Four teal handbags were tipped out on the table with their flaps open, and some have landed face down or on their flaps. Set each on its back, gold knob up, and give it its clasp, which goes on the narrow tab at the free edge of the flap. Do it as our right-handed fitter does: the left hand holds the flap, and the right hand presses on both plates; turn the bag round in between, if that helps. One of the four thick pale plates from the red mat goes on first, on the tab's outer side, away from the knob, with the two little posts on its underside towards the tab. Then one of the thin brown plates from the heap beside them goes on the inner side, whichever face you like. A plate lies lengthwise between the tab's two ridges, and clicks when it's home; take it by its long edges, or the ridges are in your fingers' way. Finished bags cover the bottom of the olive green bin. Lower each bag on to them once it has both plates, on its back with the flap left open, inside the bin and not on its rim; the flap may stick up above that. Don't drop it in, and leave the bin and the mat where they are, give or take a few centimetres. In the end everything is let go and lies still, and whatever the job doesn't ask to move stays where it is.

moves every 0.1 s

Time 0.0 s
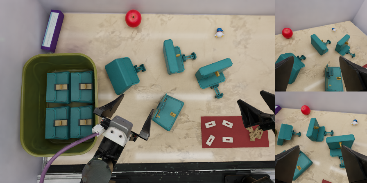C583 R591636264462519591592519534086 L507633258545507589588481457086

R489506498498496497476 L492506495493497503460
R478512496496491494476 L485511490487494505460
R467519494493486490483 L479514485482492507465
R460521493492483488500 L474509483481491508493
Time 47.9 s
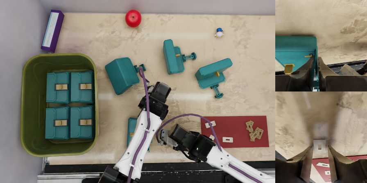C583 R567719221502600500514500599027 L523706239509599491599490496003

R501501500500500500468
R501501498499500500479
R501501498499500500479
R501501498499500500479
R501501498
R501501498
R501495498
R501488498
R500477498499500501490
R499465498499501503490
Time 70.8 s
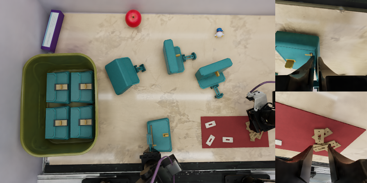C583 R637711238500600498593501537032 L522706212508599508401509491003

R500518497
R500517497
R500515497
R500513497
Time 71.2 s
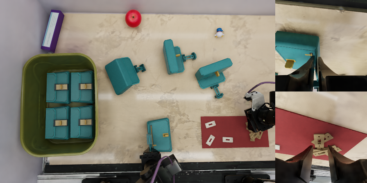C583 R637714238500600498593501537032 L522706212508599508401509491003

R500512496
R500512496
R500511495
R500511495
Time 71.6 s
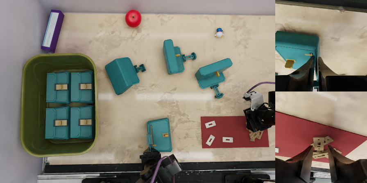C583 R637716239500600499593501537032 L522706212508599508401509491003

R500509495
R500508495
R500507494
R500507494
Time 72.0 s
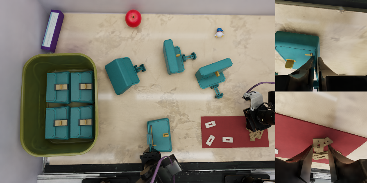C583 R637716239500600499593500537032 L522706212508599508401509491003

R500507493
R500506494
R500503498
hold
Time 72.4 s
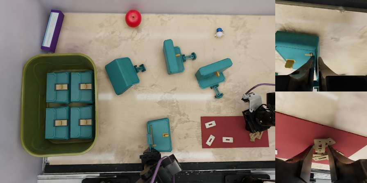C583 R637718237500600498593501537032 L522706212508599508401509491003

hold
R500501501500500500468
R500501501500500500468
R499501499500500501480
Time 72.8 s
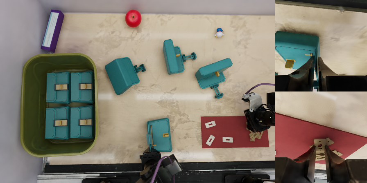C583 R638718237501600498593500537019 L522706212508599508401509491003

R499501499500501501482
R499500499500500501482
R498500499500500501482
R498500499
hold
R499494499
R498487499
R494475499501500502490
R491463499503499502490
R479457500510497505490
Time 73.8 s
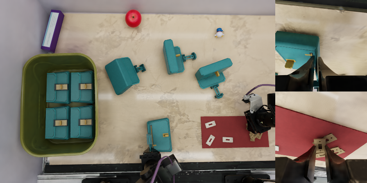C583 R637716236499600497593502538019 L522706212508599507401509491003

R468456504517495507490
R468464504516495508490
R464475498515495510490
R461483497515494512490
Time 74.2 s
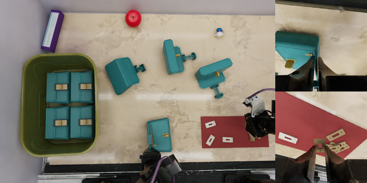C583 R627705236491599513589502545019 L522706212508599507401509491003

R469488498512496509490
R464484502515494512490
R461481508518494513490
R468485507515495511490
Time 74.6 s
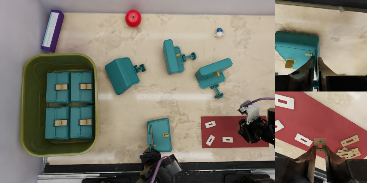C583 R617703233480595523585505553019 L522706212508599507401509491003

R463483506516493513490
R461481508517493515490
R454481506518490518490
R448478506520488520490
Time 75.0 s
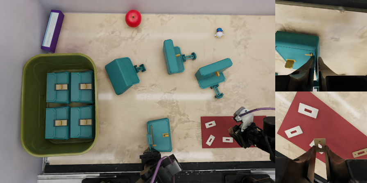C583 R606701232465588531578509562020 L522706212508599507401509491003

R447475508520487521490
R446475509520487522490
R445473509519486523490
R445472509518486523490
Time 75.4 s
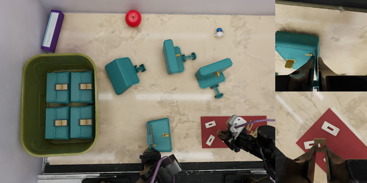C583 R594699230448577536568512573020 L522706212508599507401509491003

R445470509518485524490
R444468509518484524490
R444467508518483524490
R443465507518483525490
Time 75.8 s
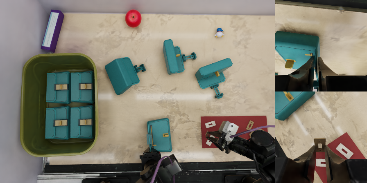C583 R578696229427560533550514585020 L522706212508599507401509491003

R443466507517482525490
R443466506517482525490
R443463506517481525490
R442461504518481525490
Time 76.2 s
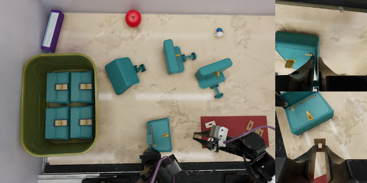C583 R563693228413543523532514594019 L522706212508599507401509491003

R442460503518480525490
R443461502517480524490
R455463503515485520490
R454463505514486519490
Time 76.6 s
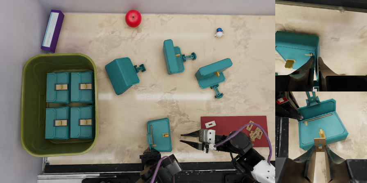C583 R551694226405531510514512598019 L522706212508599507401509491003

R453461508514487518490
R451464508513487517490
R459469507511489514490
R466472506509492512490
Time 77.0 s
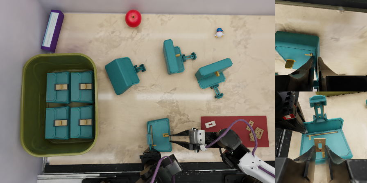C583 R539691225402521499500507600019 L522706212508599507401509491003

R471474506508494510490
R473476507507496509490
R477479506506497508490
R479480507505497507490
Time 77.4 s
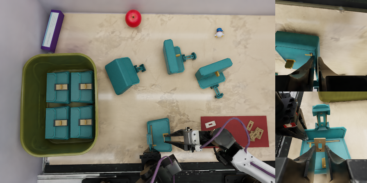C583 R534691225402518494495505600019 L522706212508599507401509491003

R480480507505498507490
R480480507505498506490
R481481507505498506490
R482481507505498506490
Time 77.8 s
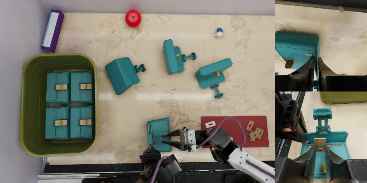C583 R531692224402517492493505600019 L522706212508599507401509491003

R486481508504499506490
R488480507504499506490
R489479507505500506490
R489478507505500506490
R489478507505500506490
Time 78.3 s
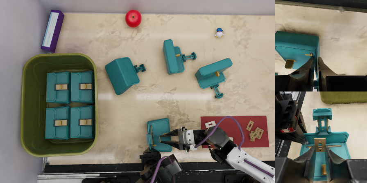C583 R530692224402517491492505600019 L522706212508599507401509491003

R490479508505500506490
R491481507504500505490
R495487505503500504490
R498494502
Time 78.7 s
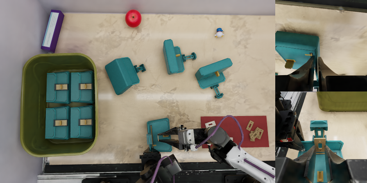C583 R528687226401513492492500600019 L522706212508599507401509491003

R500498500
hold
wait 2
R496502498
R492504497
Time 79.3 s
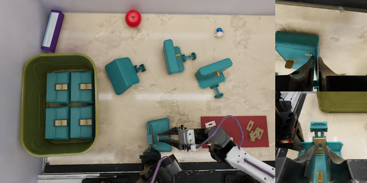C583 R527687226401512491491500600019 L522706212508599507401509491003

R491504497499499499490
R490505500
R491505503
R493506503
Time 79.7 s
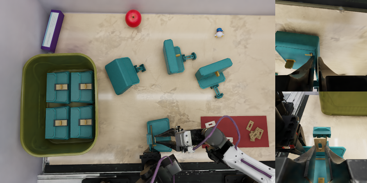C583 R525686225401511489489499599019 L522706212508599507401509491003

R493507503
R493507503
R493507504499503499490
R495507503499503498490
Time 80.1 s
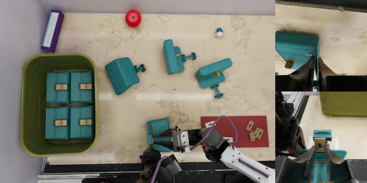C583 R523687224401511489489500599020 L522706212508599507401509491003

R498507504499503498490
R499505505
R499504505
R499504504
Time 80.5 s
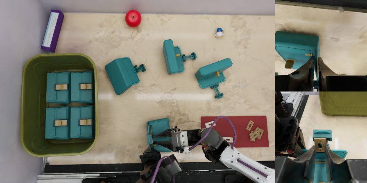C583 R522687224401512490489500599020 L522706212508599507401509491003

R500504504
R500505502
R500505501
R500504500
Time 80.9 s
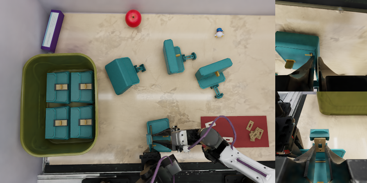C583 R522688225401512491491500600020 L522706211508599507401508491003

R500502500
hold
hold
hold
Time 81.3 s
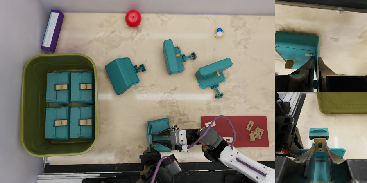C583 R522689225401513492492501600020 L522706211508599507401508491003

R500499497
R499499496
R497499495500499501490
R496500496
R495500498
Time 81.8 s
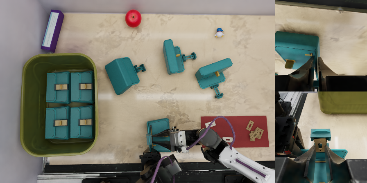C583 R521689224401513491491501600020 L522706211508599507401508491003

R494500498500499502490
R492495498501498503490
R491493497502498504490
R493500494497499501490 L502499501
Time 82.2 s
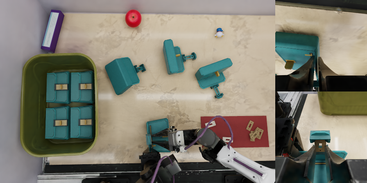C583 R520689225401513490490501600020 L522706211507600507401508490003

R494505492493499499490 L502499501
R491498494498499502490 L503499501
R489491496504498505490 L504499502
R490494497505498504490 L505499503
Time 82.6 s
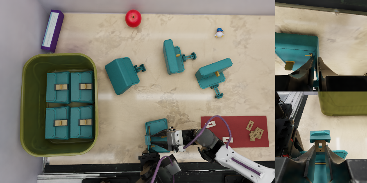C583 R519689224401512490490503599020 L521706211506600506401506489003

R491497497505498503490 L506498503501501497498
R492500496505498501490 L507498503501502497498
R492502496505498500490 L507498502501502497498
R492500495502498501490 L507498502501502497498
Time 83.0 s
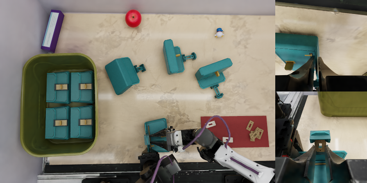C583 R518689224401511490490501599020 L520706211505600506401506488003

R492497494500498502490 L507498502501502497498
R492497493 L507499502501502497498
R493497493 L507498502501502497498
R493497494 L507498502501502497498
R493497494 L507499502501502497498
R493497494 L507499502501502497498
R493497494 L507499502501502497498
R493497494 L507498502501502497498
R493497494 L507498502501502497498
R493497494 L507499502501502497498
R493497494 L507499502501502497498
R493497494 L507499502501502497498
R493497494 L507499502501502497498
R493497494 L507499502501502497498
R493497494 L507498502501502497498
R493497494 L507499502501502497498
R493497494 L507499502501502497498
R493497494 L507498502501502497498
R493497494 L507499502501502497498
R493497494500498502514 L507499502501502497498
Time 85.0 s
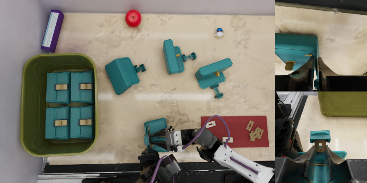C583 R518689224401511490490501599020 L520706211505600506401506488003

R493497494500498502511 L507499502501502497498
R493497494500498502510 L507498502501502497498
R494497494 L504499500
R494497494 L504499500
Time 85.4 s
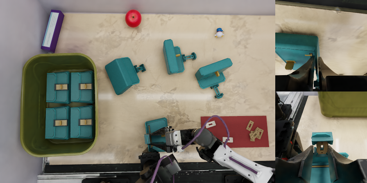C583 R517689224401511489490501599030 L521706211506600507401507489003

R495497495 L504499500
R495497495 L504499500
R495497495 L504499500
R507496496 L504499500
R519495498 L504499500
R533494499 L497492502500498498498
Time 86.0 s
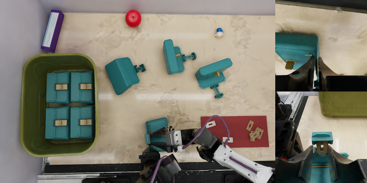C583 R518689224401511489489501599030 L522706212508599507401509490003

R546493500 L489484503500496499498
R549492499 L479480503499493501498
R549491501500502500500 L464473502498486505498
R549499503497507498500 L449471501497479509498
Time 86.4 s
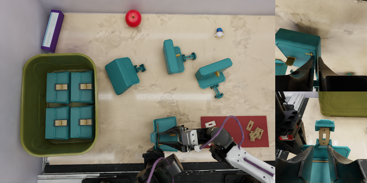C583 R528685226401507490489499599030 L527700214521597509403521494003

R543504507492513496540 L441467497495474510498
R534500513490517496540 L437468492492470511498
R523498513491515497534 L441480488490472513498
R520501517488518496507 L443480485489470511498
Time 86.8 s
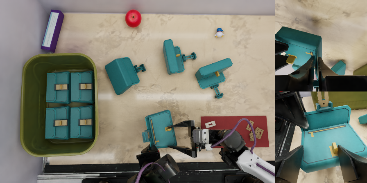C583 R537683228400509501501504600073 L522685218525596515406527480003

R520504520485521496500 L445478483488467510498
R519508518485519495500 L449482484489470510498
R518508521483521496500 L451476485489467507498
R516510524481523496500 L451475485489465506498
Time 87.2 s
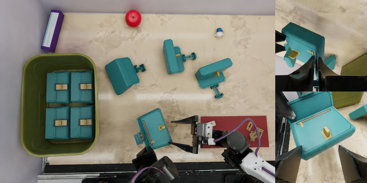C583 R538681233402510515516514598075 L518676218524596516411529464003

R512512529479526496500 L451471486488461504498
R507511532478527497500 L453467487489459502498
R499508535479527498500 L456469487489459500498
R492505537480528500500 L457474486488459500498
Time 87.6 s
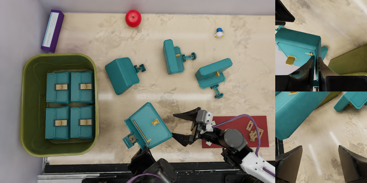C583 R538682242408517535538530587075 L514662221529593523427537443003

R484507537480527502500 L455482483486459501498
R482512537480528502500 L455487483484459501498
R479514537481527503500 L458491484484461500498
R476513537483527504500 L460494485484462500498
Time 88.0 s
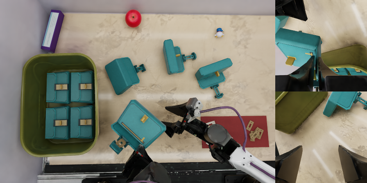C583 R531684250416522549553543573075 L510653222532590529446543428003

R482509530487522504500 L464501484484468502498
R481509528488521504500 L467504483484470502498
R479509527490520504500 L468505484484471502498
R472509529490520505500 L468503485485470501498
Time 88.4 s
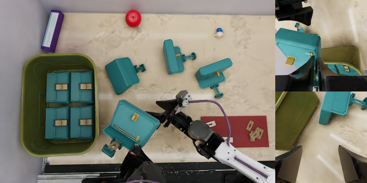C583 R519687259426525562564553555075 L507648224533588534465544417003

R481509522492516503500 L471506484485474503498
R483512521493515503500 L471507484485474502498
R483513523494516503500 L471507485485474502498
R473513527494516504500 L470506487485472501498
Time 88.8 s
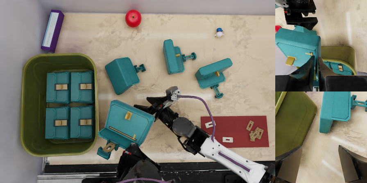C583 R510690265433526569568559544075 L505645225533587537479545413003

R478513521495513503500 L472507485486475501498
R483518521495511502500 L473507485486475501498
R487522524496510501500 L473508485486474500498
R482525530497510501500 L472505487486472498498
